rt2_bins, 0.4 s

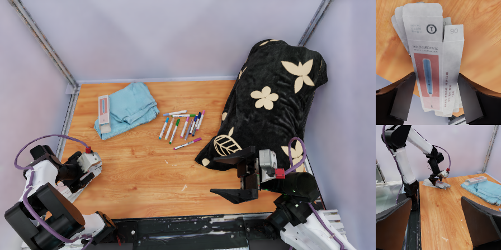R 127 -67 336, 14 96 24, 99 -14 -1, 81. L 205 453 42, 28 -18 -94, -79 -60 -12, 74. Camera -34 21 902, 49 -2 -87, -2 -100 1

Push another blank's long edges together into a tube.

0 128 128 128 128 128 128 18 128 128 139 128 128 128 43
